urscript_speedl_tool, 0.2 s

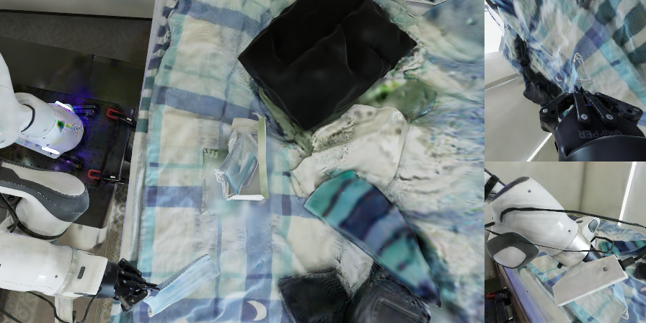R -204 765 -184, 62 71 -33, -44 66 61, 5. Camera 969, 0 99 15, 100 0 0

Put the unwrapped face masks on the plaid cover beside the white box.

speedl(in_tool([0.019, 0.046, 0.065, 0.00, 0.00, 0.00]), a=5)
rq_move(255)
